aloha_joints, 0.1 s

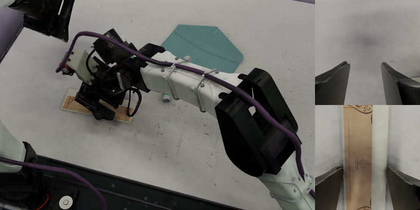R joints 61 142 118 -31 -20 -25, 251 232 18, -2 65 -76, 100 4 0, 63. L joints 15 93 69 -35 11 18, 372 382 105, 53 -6 -84, -12 -99 -1, 46. Camera -120 -10 702, 50 13 -86, 26 -97 0
[0.261, 1.629, 1.196, -0.614, 0.200, 0.318, 0.51, 1.061, 2.482, 2.053, -0.532, -0.344, -0.436, 0.70]

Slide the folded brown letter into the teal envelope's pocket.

[0.261, 1.629, 1.196, -0.614, 0.200, 0.318, 0.50, 1.063, 2.482, 2.042, -0.545, -0.326, -0.436, 0.63]
